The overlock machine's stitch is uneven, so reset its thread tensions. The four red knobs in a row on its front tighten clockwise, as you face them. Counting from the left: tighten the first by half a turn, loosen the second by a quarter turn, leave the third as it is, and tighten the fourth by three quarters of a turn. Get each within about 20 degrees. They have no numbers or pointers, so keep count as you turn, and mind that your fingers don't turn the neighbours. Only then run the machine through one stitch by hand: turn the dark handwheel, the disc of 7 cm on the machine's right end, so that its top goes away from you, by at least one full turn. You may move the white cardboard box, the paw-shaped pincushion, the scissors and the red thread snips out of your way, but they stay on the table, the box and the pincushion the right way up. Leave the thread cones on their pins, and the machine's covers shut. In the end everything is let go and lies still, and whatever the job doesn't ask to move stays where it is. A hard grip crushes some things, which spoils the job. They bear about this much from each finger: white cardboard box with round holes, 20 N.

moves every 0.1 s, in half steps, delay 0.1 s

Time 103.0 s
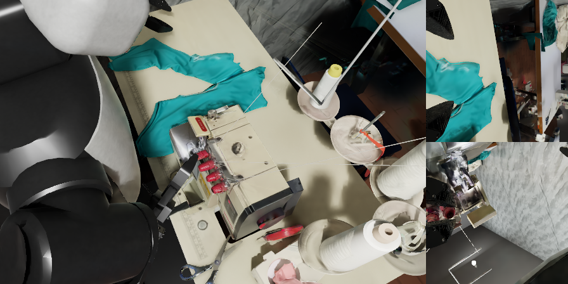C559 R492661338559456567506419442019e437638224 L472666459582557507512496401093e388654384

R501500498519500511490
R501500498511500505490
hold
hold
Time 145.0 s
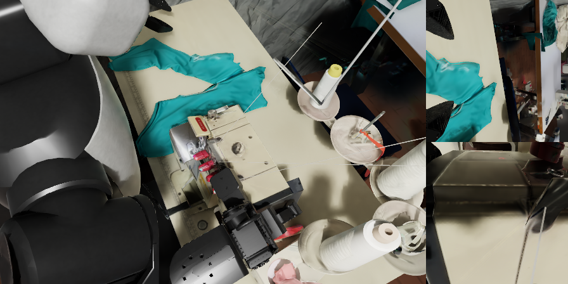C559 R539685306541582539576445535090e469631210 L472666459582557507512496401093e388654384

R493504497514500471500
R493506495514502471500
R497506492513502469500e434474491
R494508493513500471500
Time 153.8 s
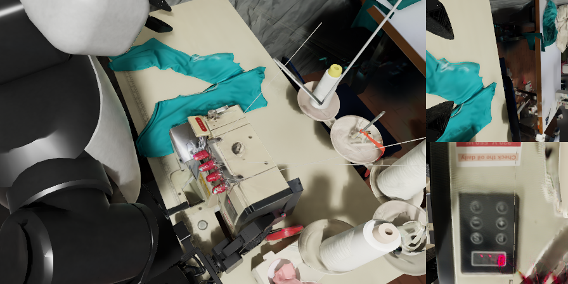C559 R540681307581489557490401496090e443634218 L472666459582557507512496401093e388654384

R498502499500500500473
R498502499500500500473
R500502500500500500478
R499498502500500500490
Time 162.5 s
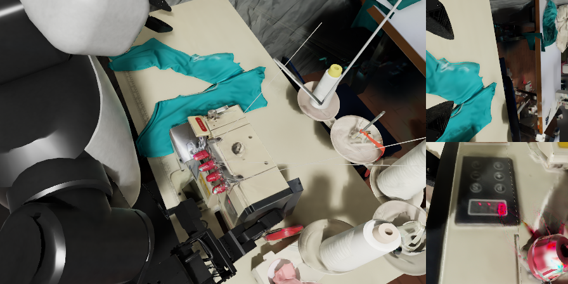C559 R539684306570550551546414521069e444624208 L472666459582557507512496401093e388654384

R504492506488500534500
R504492506488500534500
R505492504487498531500
R507494505487498531500
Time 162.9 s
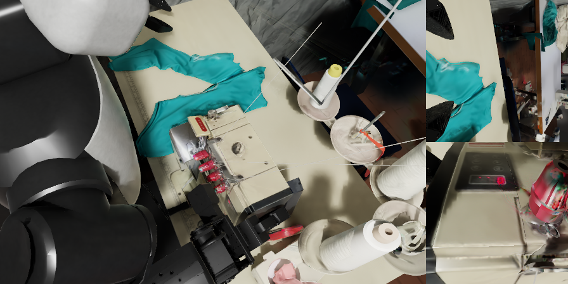C559 R538685306553572544567432530069e453629210 L472666459582557507512496401093e388654384

R505494504486500533500
R505496504486500533500
R505498504487500529500
R503498503490500524500
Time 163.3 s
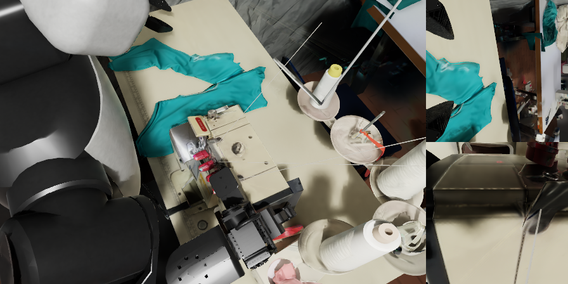C559 R537685305530589534583458537069e468638216 L472666459582557507512496401093e388654384

R505498504494500513500
R504500502497500507500
R502500501498500506500
R498502499497500507500
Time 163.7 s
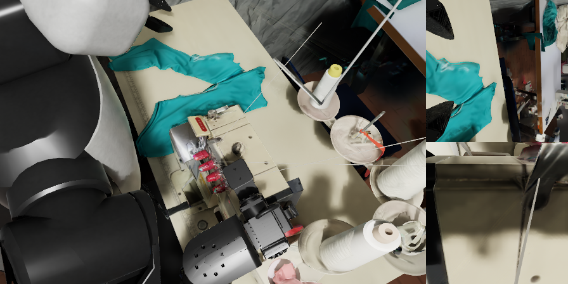C559 R537686305523592531586466538069e475640219 L472666459582557507512496401093e388654384

R498502499498500506500
hold
Re511494496
Re509494495
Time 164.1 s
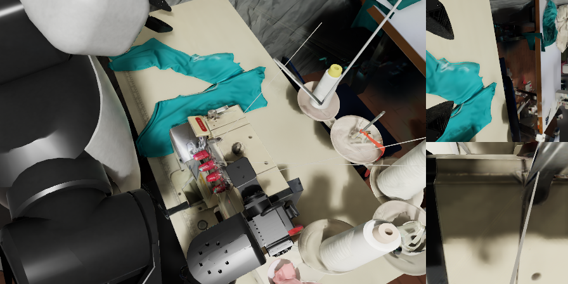C559 R537686305520593530587469539069e476641220 L472666459582557507512496401093e388654384

hold
R500502500500500500521
R500502500500500500521
R501502498499500502517
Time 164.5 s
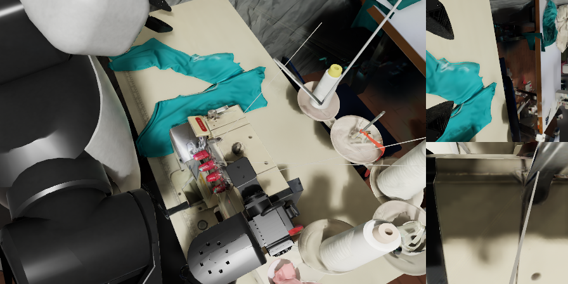C559 R537686305520593530587469539077e477640219 L472666459582557507512496401093e388654384

R501500498500500500508
hold
hold
hold
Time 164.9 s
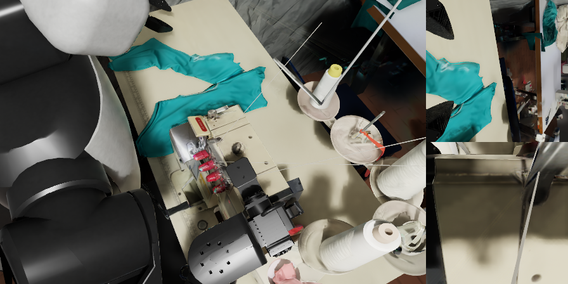C559 R536686305520593530587469539090e476640219 L472666459582557507512496401093e388654384

hold
R501502498506500485500
R501504498512500472500
R491508496513500471500
R493506497513500471500
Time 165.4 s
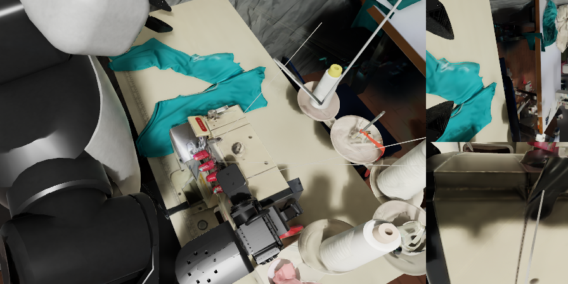C559 R538685306534587536581454536090e469637215 L472666459582557507512496401093e388654384

R493506497514500471500
R493506495514500471500
R494506493513502471500
R494508493513502471500
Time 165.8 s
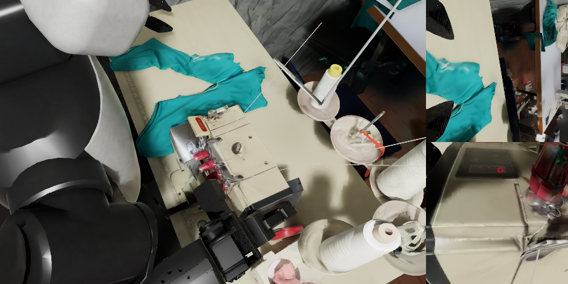C559 R540684306556569546564429529090e454628209 L472666459582557507512496401093e388654384

R493510497513500471500
R493512495513500471500
R493512495514500471500
R493510495513500471500
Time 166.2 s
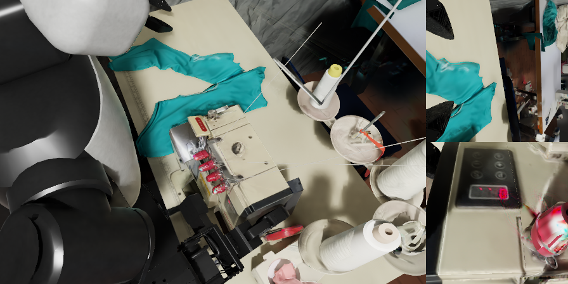C559 R540683307569551552547414521090e446624208 L472666459582557507512496401093e388654384

R495508496513502471500e470506515
R496508500514502471500
R496508498513500471500
R500506500513500469500
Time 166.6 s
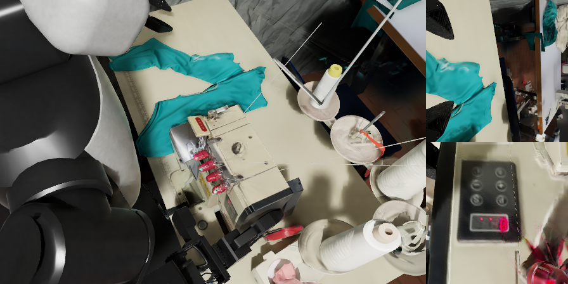C559 R540683306578528556526404511090e441625210 L472666459582557507512496401093e388654384

R500504500513500469500
R499504502513500469500
R499500502516500468500
R498496504516500468500
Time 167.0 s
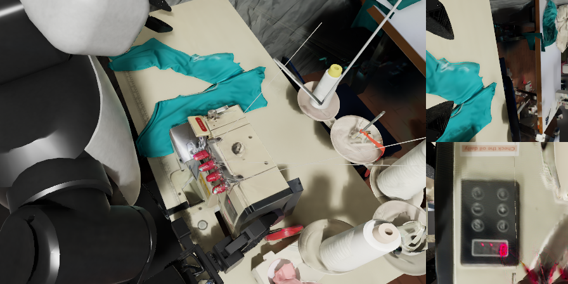C559 R540681306582498558498400499090e441631215 L472666459582557507512496401093e388654384

R499500502507500483500
R501504503
hold
hold
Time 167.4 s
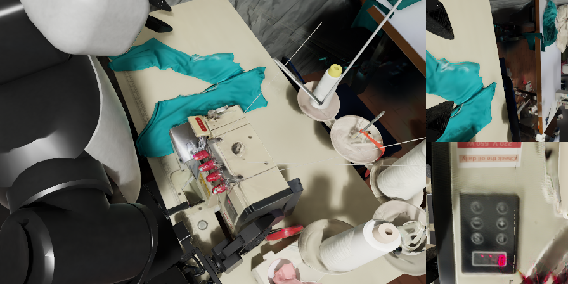C559 R540681306581490557491401496090e441634218 L472666459582557507512496401093e388654384

hold
R499500502500500500473
R499500502500500500473
R499500502500500500478
